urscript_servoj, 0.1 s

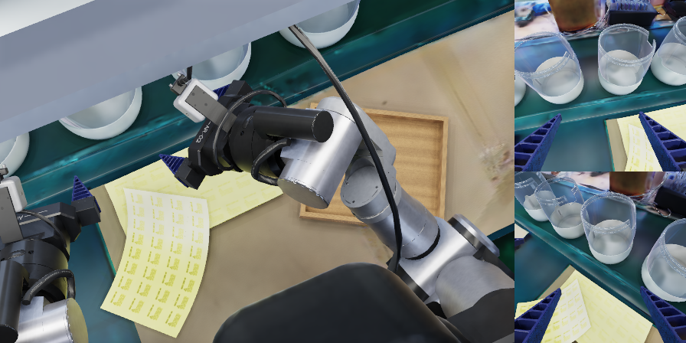R joints -28 -12 15 -121 -27 83 -88, 444 -7 212, 58 53 -62, 61 -79 -9, 103. L joints -8 9 7 -137 14 83 92, 439 217 213, 80 -12 -59, -15 -99 1, 103. Camera 134 8 1120, 22 -10 -97, -40 -92 0
servoj([-0.4912, -0.2153, 0.2582, -2.1193, -0.4796, 1.4569, -1.5392]) # right
rq_move(0) # right
servoj([-0.1378, 0.1515, 0.1202, -2.3945, 0.2501, 1.4564, 1.6033]) # left
rq_move(0) # left

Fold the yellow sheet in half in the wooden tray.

servoj([-0.6719, -0.2460, 0.4713, -1.9194, -0.6072, 1.4307, -1.5165]) # right
